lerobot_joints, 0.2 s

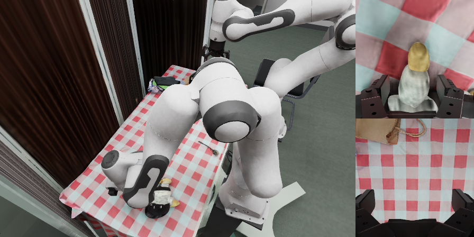R joints 0 -41 1 -153 0 113 45, 333 -249 308, 2 0 -100, -100 0 -2, 85. L joints 32 14 -2 -143 3 146 -41, 361 457 32, -18 -8 -98, 39 -92 0, 53. Camera 66 684 934, 31 -59 -75, -89 -46 0
{"right_j1.pos": -0.3, "right_j2.pos": -41.3, "right_j3.pos": 0.9, "right_j4.pos": -153.4, "right_j5.pos": 0.3, "right_j6.pos": 113.1, "right_j7.pos": 45.0, "right_grip.pos": 100, "left_j1.pos": 31.9, "left_j2.pos": 14.4, "left_j3.pos": -2.2, "left_j4.pos": -143.4, "left_j5.pos": 3.3, "left_j6.pos": 146.0, "left_j7.pos": -41.4, "left_grip.pos": 62}

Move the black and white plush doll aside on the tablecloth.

{"right_j1.pos": -0.3, "right_j2.pos": -41.3, "right_j3.pos": 0.9, "right_j4.pos": -153.4, "right_j5.pos": 0.3, "right_j6.pos": 113.1, "right_j7.pos": 45.0, "right_grip.pos": 100, "left_j1.pos": 31.6, "left_j2.pos": 16.5, "left_j3.pos": -2.1, "left_j4.pos": -142.2, "left_j5.pos": 3.7, "left_j6.pos": 146.7, "left_j7.pos": -42.1, "left_grip.pos": 62}
